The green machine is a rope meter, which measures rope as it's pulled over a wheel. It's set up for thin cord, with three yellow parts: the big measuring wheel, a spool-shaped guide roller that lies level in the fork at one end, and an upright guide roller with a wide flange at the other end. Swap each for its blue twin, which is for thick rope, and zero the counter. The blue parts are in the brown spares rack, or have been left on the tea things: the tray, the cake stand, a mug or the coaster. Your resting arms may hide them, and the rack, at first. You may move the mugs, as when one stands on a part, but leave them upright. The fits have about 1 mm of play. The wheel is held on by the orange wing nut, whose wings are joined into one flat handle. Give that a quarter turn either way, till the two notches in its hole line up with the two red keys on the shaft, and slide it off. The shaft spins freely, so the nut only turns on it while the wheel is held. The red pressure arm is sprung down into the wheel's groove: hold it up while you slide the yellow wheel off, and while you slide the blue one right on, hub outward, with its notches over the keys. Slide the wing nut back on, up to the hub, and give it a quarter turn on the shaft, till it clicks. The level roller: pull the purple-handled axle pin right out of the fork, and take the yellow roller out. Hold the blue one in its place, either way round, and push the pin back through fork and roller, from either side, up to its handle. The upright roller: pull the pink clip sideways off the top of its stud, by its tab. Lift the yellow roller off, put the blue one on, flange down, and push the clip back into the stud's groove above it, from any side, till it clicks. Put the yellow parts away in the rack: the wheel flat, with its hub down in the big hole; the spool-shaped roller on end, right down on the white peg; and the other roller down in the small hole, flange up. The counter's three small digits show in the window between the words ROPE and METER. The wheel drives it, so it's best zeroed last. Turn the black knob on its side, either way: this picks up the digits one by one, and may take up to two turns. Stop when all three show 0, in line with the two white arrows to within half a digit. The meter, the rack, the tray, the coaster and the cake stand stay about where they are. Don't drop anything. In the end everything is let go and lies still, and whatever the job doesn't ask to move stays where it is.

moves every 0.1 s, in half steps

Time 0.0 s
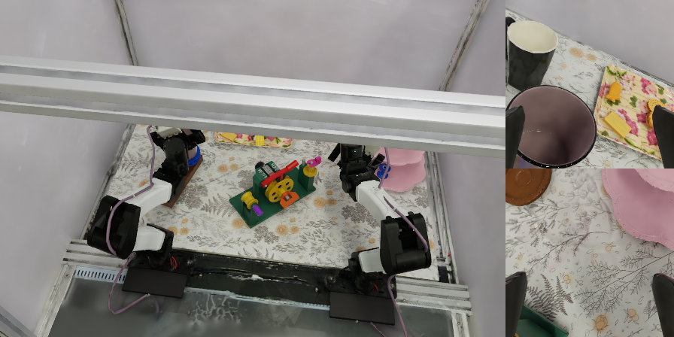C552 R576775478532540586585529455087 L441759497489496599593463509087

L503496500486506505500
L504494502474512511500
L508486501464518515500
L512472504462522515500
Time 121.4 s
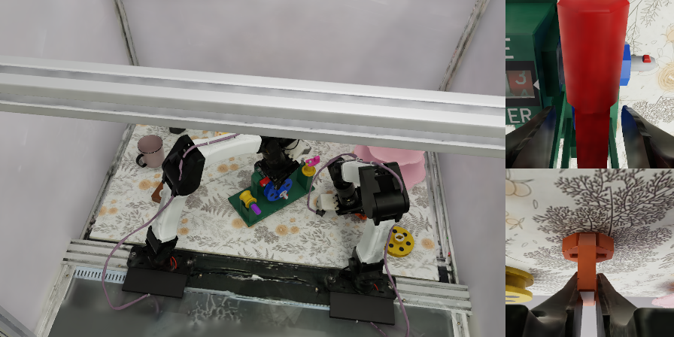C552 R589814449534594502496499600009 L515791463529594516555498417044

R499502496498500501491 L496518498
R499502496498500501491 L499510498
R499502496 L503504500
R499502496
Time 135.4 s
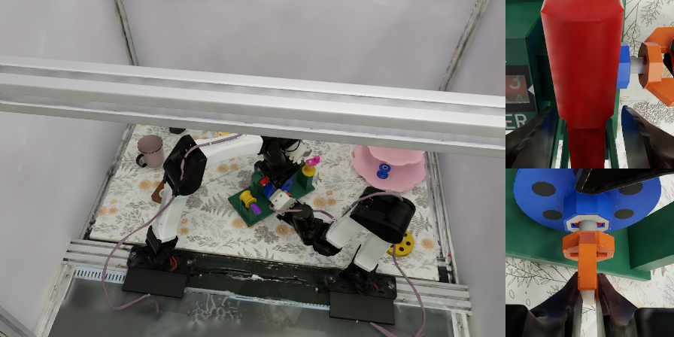C552 R525800453464527590569443544009 L515792463528595516555498416044

R493500507499500498491
R492498510
R494500509
R491500509
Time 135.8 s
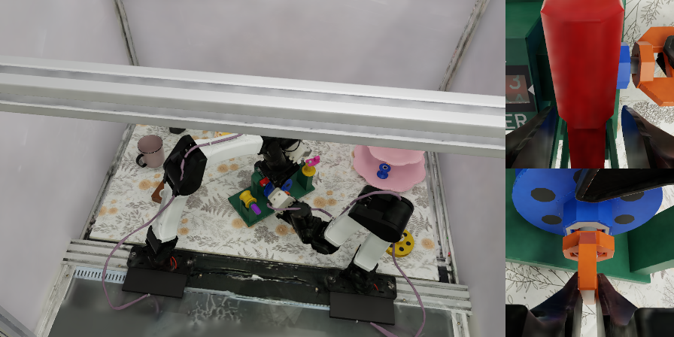C552 R525801454465527590568442544009 L515792463528595516555498416044

R491498511
R491498511500500500491
R494498509 L500500500500500500460
R496498505 L500500500500500500460
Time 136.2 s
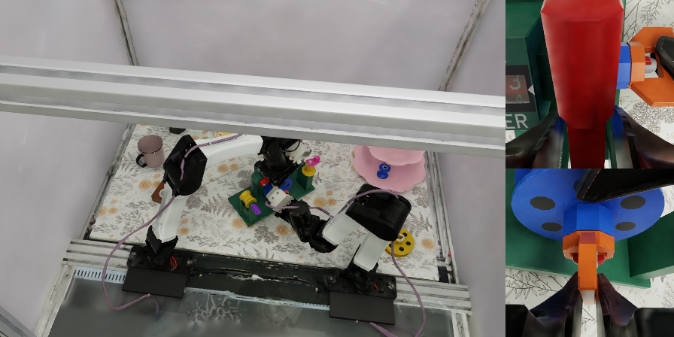C552 R524801455465528590568442544009 L515792463528595516555498416027

R497498502 L500500500500500500469
R497498502 L499500498500498500479
R497498502 L500500500500498500479
R497498502 L499500498500500500479
R497498502
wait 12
R497500500
R495502496498498501491
R495504496493498507491
R495508496488498514491
R492508496483498524491
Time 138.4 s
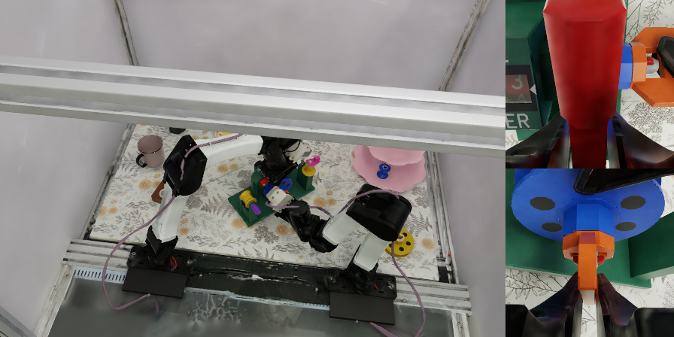C552 R524801455465528589569443545009 L515792463527595517555499416022

R491510494476498532491
R491508494473498538491
R490508492470496541491
R490508492471496542491
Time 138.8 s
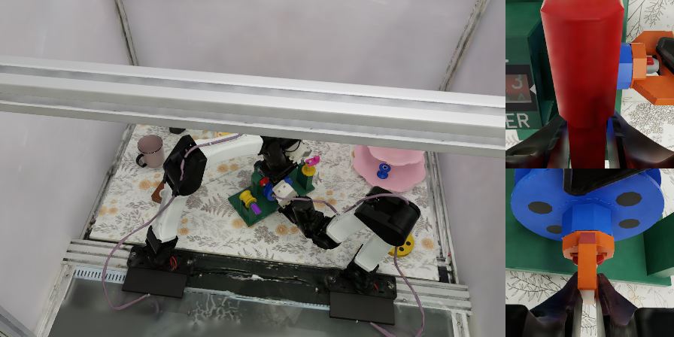C552 R524801455460531586576458550009 L515792463527595517555500416022

R489506491471496542491
R489504491471498542491
R489504491471498542491
R488502489472498544491
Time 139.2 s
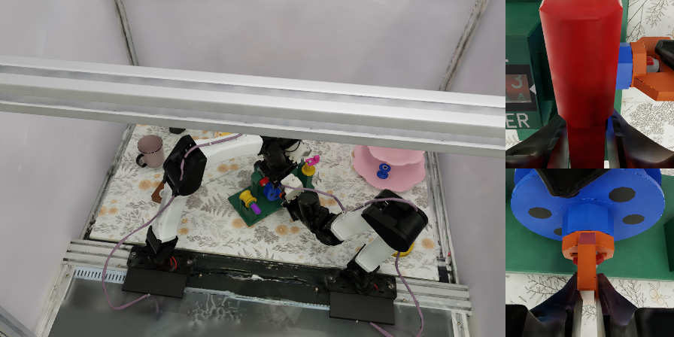C552 R523801455456534583581475553009 L515792463527595518555500416022

R488502489474498543491
R488500489472496544491
R488498489473496546491
R489498488473496546491 L502500496
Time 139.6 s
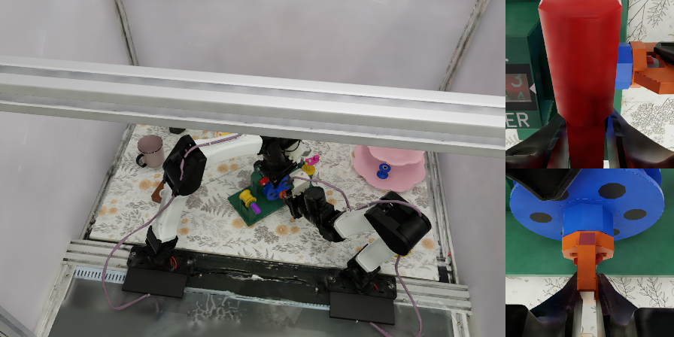C552 R523801456449535578583498555009 L514792464527595518555500416022

R489496488475498544491 L502500496
R489494488477498543491 L502500496
R489494488478498545491 L502500496
R489492488478498545491 L502500496
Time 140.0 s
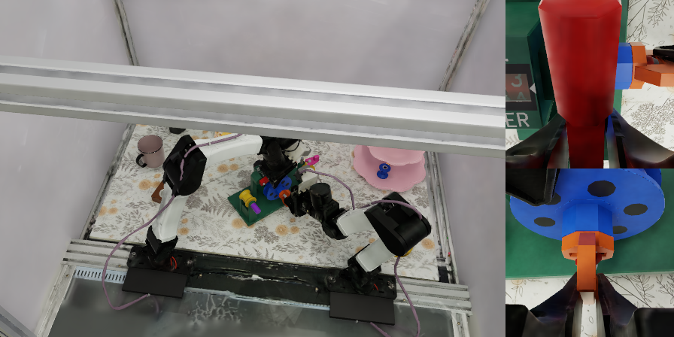C552 R523801456443535574582519554009 L514792464527595518555500416022

R489490488479498547491 L502500496
R489490488478498545491 L502500496
R489488488481498545491 L502500496
R490488490479498544491 L502500496
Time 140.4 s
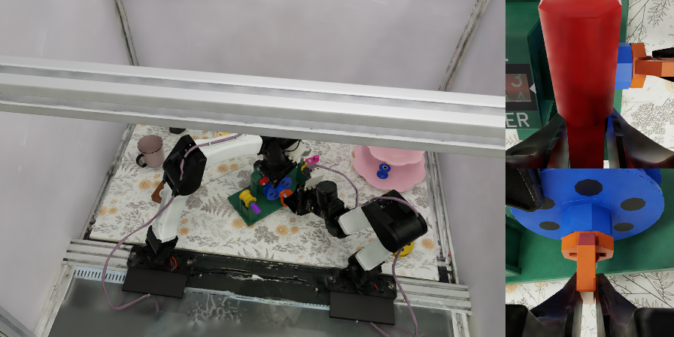C552 R523801455437533570577539551009 L514792464527595518555500416022

R490486490481498543491 L502500496
R490486490481500543491 L502500496
R491486491483500541491 L502500496
R491486491483500539491 L502500496
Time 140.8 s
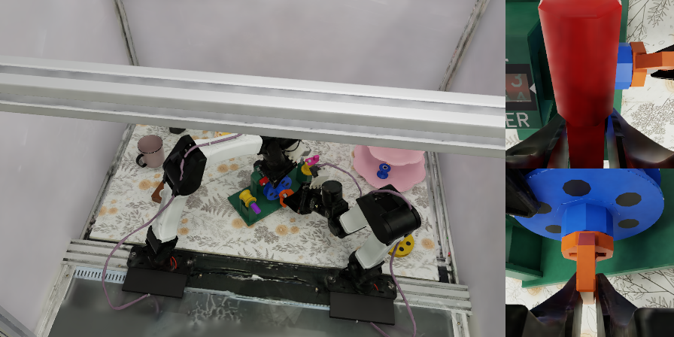C552 R522801455432529567569557545009 L514792464527595518555500416022

R494484492485500538491 L502500496
R494484492485500535491 L502500496
R494484492485500535491 L502500496
R495488493486502532491 L502500496
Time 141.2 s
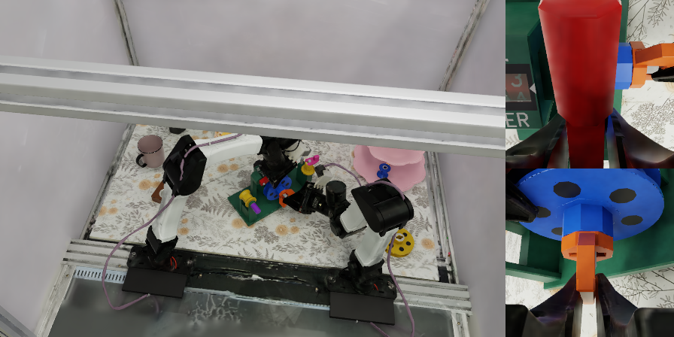C552 R522801455428525564560570540009 L514792464527595518555500416022

R497490492486502529491 L502500496
R498494494487504526491 L502500496
R501498494487504524491
R501500494488504518491 L502500496
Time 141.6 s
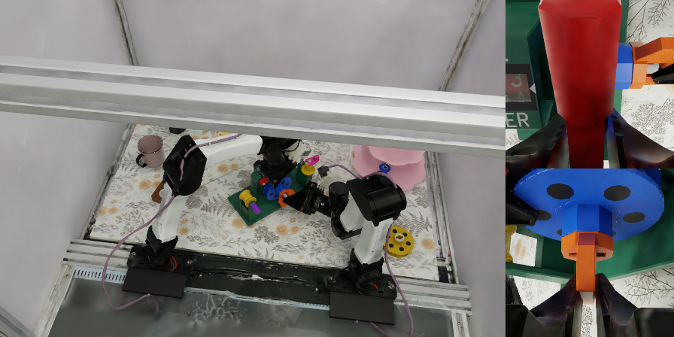C552 R522800455425521563551579535009 L514792464527595518555500416022

R504502495489506515491
R504502495491506509491
R504502495495506506491
R502502496497506502491
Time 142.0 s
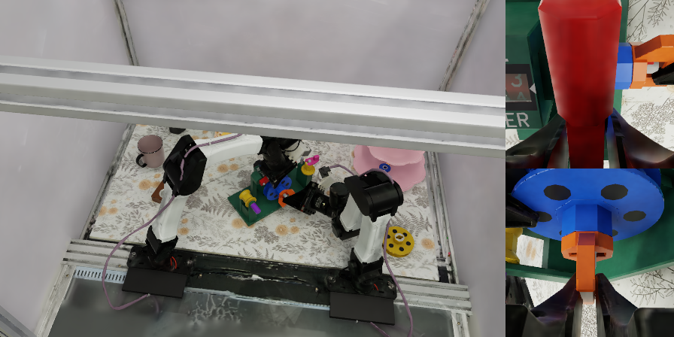C552 R522800455424520562547582532009 L514792464527595518555500416022

R502502496497506502491
R504502495497506502491
R505502497497506502491
R505502497498506501491
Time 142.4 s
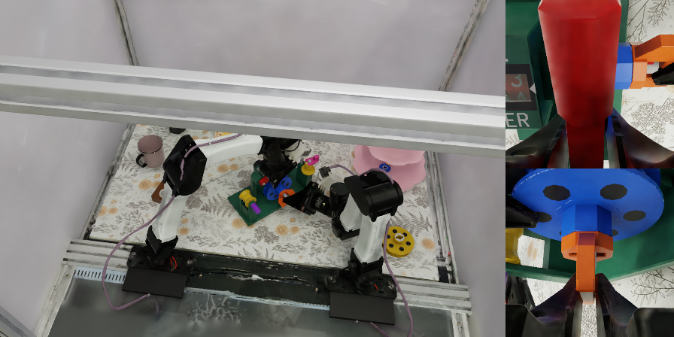C552 R522800455424520562547583531009 L514792464527595518555500416022

R505502497
R505502497
R504502499
R504504499
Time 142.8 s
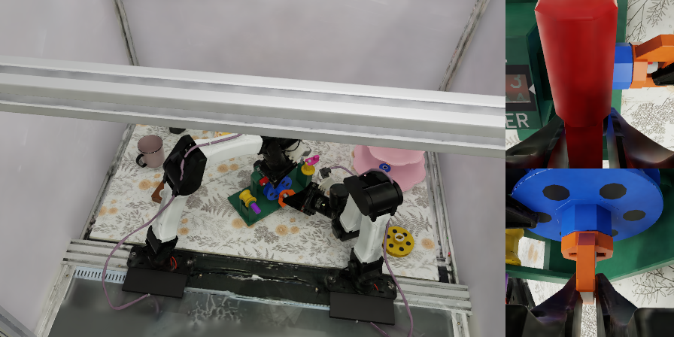C552 R522800455425519563547583530009 L514792464527595517554500416022

R504502499
R502504496
R502504496
R500502497
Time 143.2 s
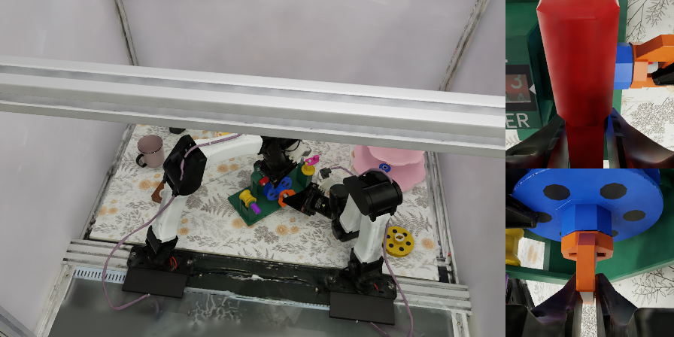C552 R522800455425519564547583531009 L514792464527595517554500416022

R500504497
R500504497
R500504497
R500504497497500500539 L499500498500498500523
R500504497497500500539 L499500498500498500523
R500502497497498500534 L498500501500498500521
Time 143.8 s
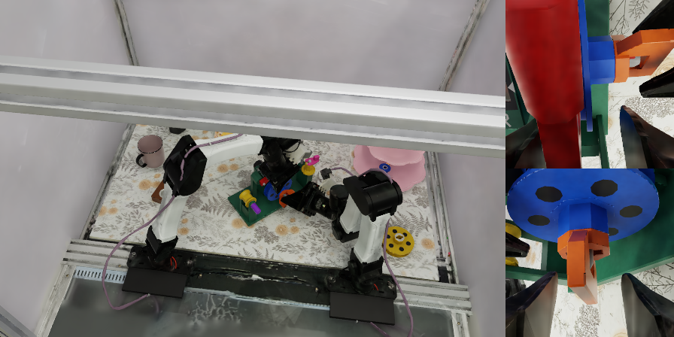C552 R523801455426520565548583530046 L515792461529595512553494416043

L495500521510496503500
R496500498 L494500523511496502500
R496498498 L493500522510496503500
R496498498 L493500522510496503500
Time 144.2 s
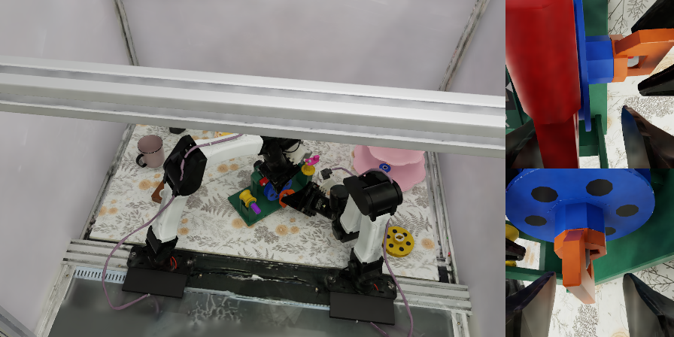C552 R523801455427520565548583529047 L515792460529595512553494415044

R507502483496494501500 L493500522510496503500
R520502466493492500500 L495500521510496503500
R533494467492492499500 L482478513507496507500
R541488468493492497500 L470456502504498509500
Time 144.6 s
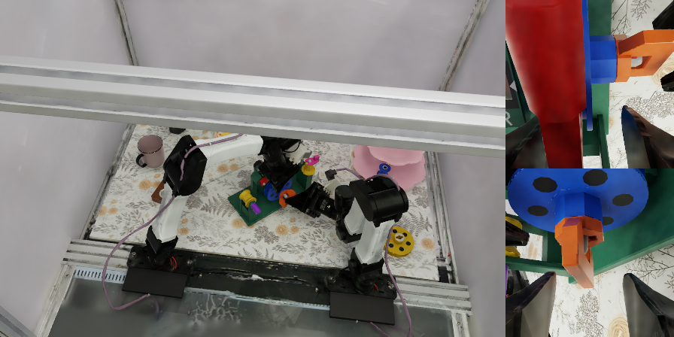C552 R527799453426520565547584528047 L515792461528595513554496416044

R549468483499492491500 L467434499505496507500
R558462489500490486500 L470418499507494503500
R561482479492480474500 L469406495513490494500
R557504470483470465500 L471394491520486486500
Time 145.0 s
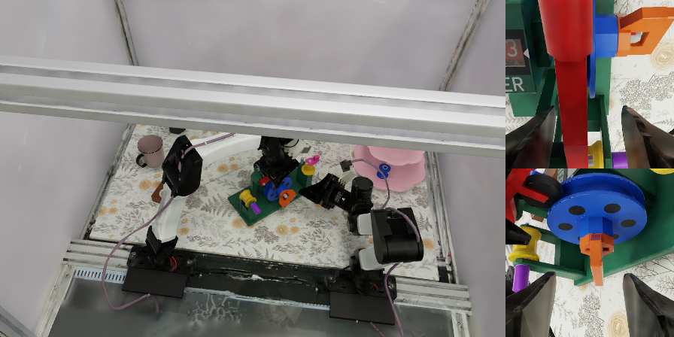C552 R538788455428519567553578534047 L513784460527595515556497417044

R553536453470464457500 L472396488528478480500
R550554436462460456500 L472408485531472478500
R549552427463458455500 L472432485532466480500
R552540424467458457500 L475450493532462480500
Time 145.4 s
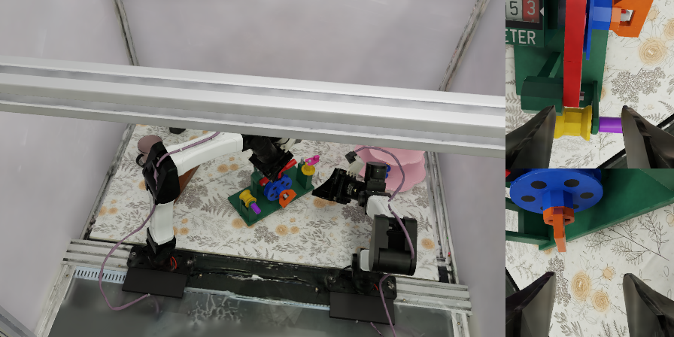C552 R548790453429542556566568533047 L509770456534589530564501423044

R552536424468456459500 L481454501533458477500
R554532423470458460500 L483452504536458475500
R555526425471458459500 L485448506538456474500
R557524428475460457500 L483446507539456472500
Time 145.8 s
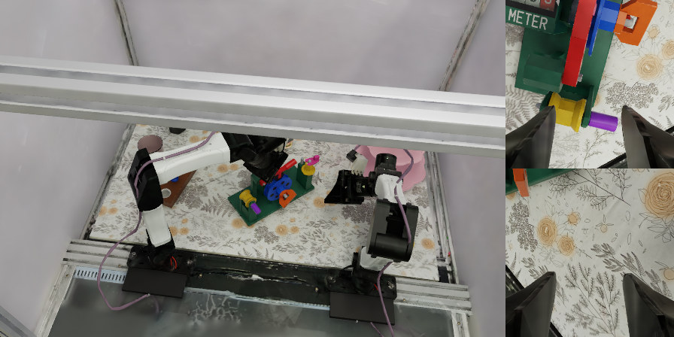C552 R558792448432561540573557537047 L507764452536581547576504435044

R562520432476460456500 L481448508539456472500
R566518437475462454500 L480452509539454472500
R570516439475464454500 L477454509539454472500
R571512441473464455500 L475454510540452470500
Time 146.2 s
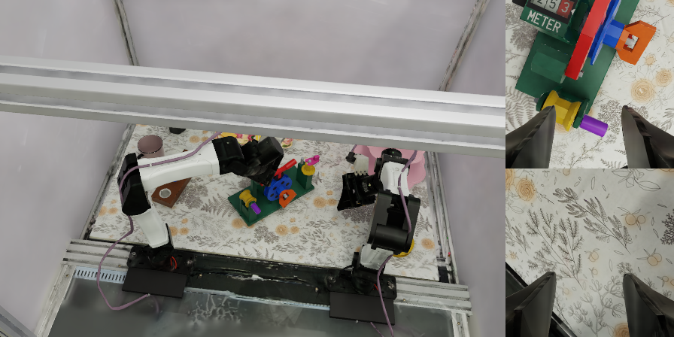C552 R567794442443578526579543544047 L506759450535568564586504449044

R572510442473464455500 L474456511540452470500
R574510445473464455500 L472456512540452470500
R576508444473466455500 L471458511541452471500
R577506446473466455500 L468460510541450471500
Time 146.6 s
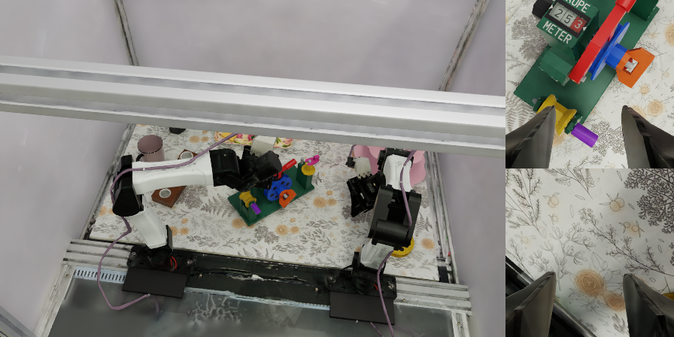C552 R578794438459590513580529553047 L504755447531553579593499464044

R578504448473466455500 L464464508541450471500
R579502449473466455500 L460466509542450473500
R579502449473466455500 L456474507543450477500
R580500451473468455500 L454480508542450480500
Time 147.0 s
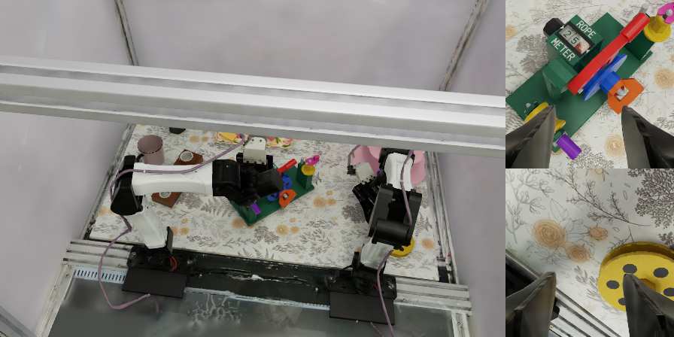C552 R589795433479598503577515562047 L502751445522537590598488481044

R581498452472468454500 L462488512534462489500
R583498454472468454500 L470482516527474493500
R583498451472468454500 L474472518521484495500
R580498451472468456500 L477470516518488497500
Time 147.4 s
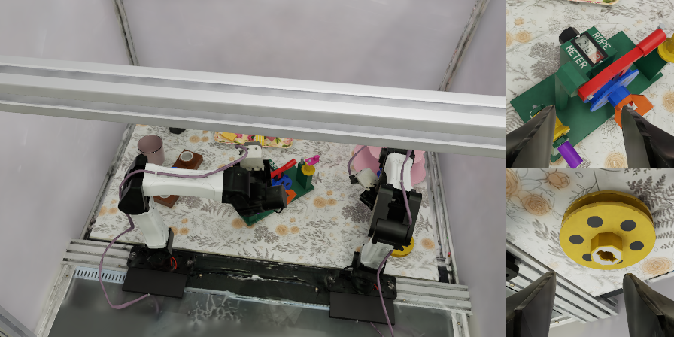C552 R599795430501600495571503570047 L500752445513530594598485492044

R558500454474474467500 L482472513516492501500
R549510465479478471500 L485474513514494502500
R540520474484482477500 L490480510512496504500
R536526477485484479500 L493488507508498504500
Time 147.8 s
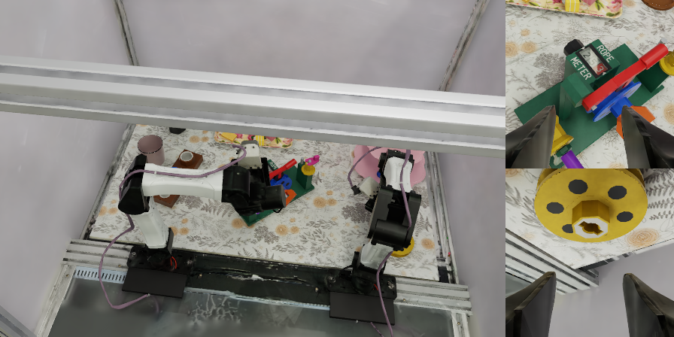C552 R606796426514598489565499576047 L498750446511526596599485493044

R529520482488486484500 L496494505505498504500
R521518485489490488500 L500496503
R513518484490492492500 L500500500
R507522483488494496500
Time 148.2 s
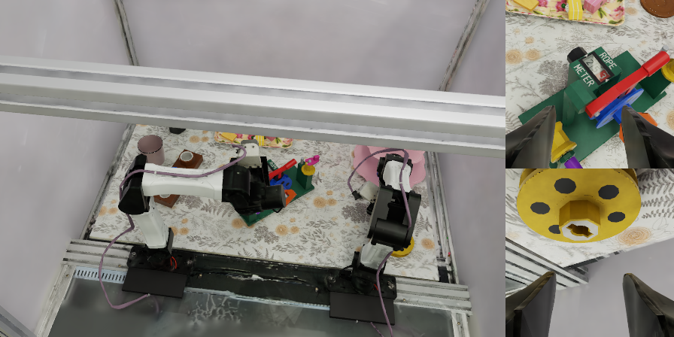C552 R609799426520598490562496578047 L498748447510524597599486494044

R503524480487496499500 L500506500
R502524479487496499500 L502504499
R501524480487498499500 L500504500
R499520478486496500500 L502504499
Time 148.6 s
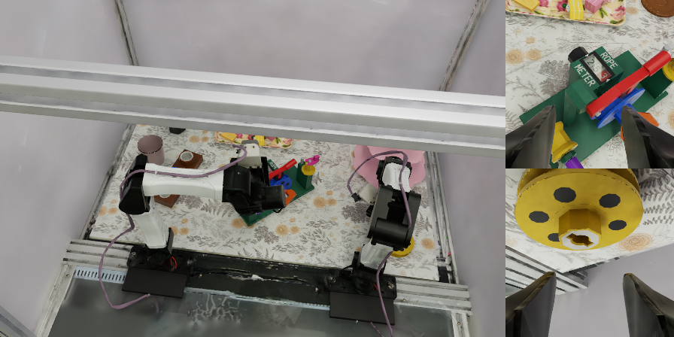C552 R609801426520598490562495578047 L498749447510524597599486494044

R501514480486496500500
R501512480486498500500
R499510478486496500500
R499510478486496500500
R499510478486496500500
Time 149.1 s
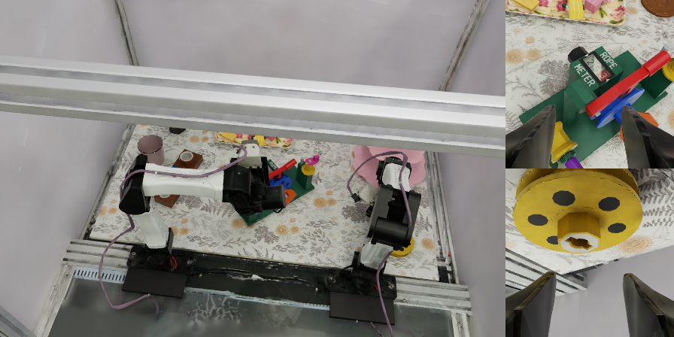C552 R609802426520597490562496578047 L498749447509524597599486494044

R499508478486498500500
R500506483490498500500
R499500488493498500500
R500498493
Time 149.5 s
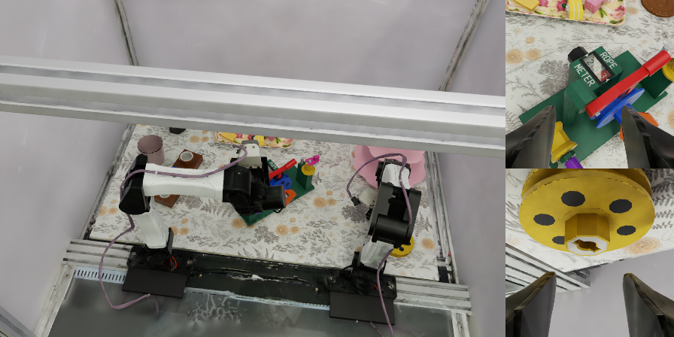C552 R609803424520597486561499579047 L498749447509524597599486494044

R499498496
hold
hold
hold
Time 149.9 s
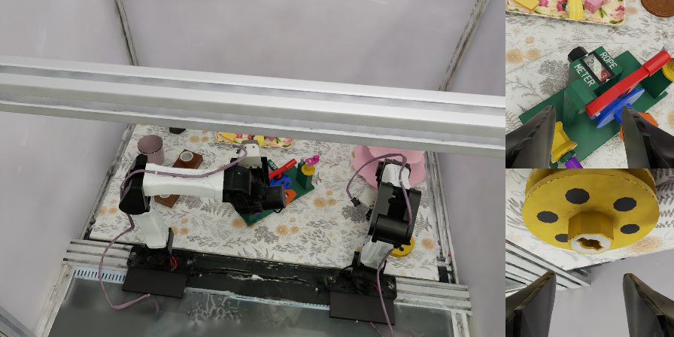C552 R609803424520597485561500579047 L498749447510524597599486494044

hold
R506514505503500498500
R511528509506500498500
R512532511508500497500
R512534511506500498500
R511528512506500498500
